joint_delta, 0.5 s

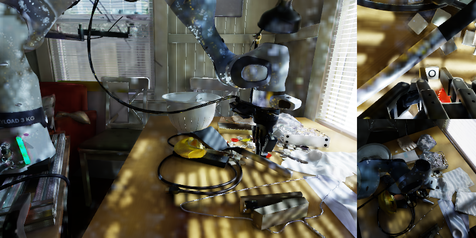R joints -16 49 -1 -89 1 139 5, 665 -201 14, -1 0 -100, 37 93 0, 25. Camera 151 -671 315, 40 88 -27, 91 -42 1

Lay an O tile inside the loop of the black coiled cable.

R500501500501501500500475
